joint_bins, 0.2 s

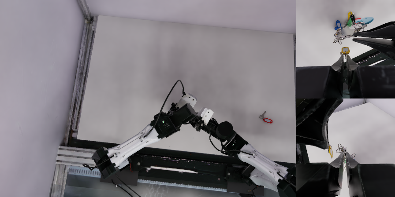R joints 51 73 36 29 -11 -1, 233 30 210, 46 88 -13, 88 -47 0, 1. L joints -52 81 82 -63 -12 -21, 209 79 220, 44 -23 -87, -47 -88 0, 3. Camera 11 173 1369, 23 3 -97, 11 -99 0

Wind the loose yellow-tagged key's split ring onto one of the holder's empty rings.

128 128 128 127 128 128 0 128 128 128 128 128 128 0
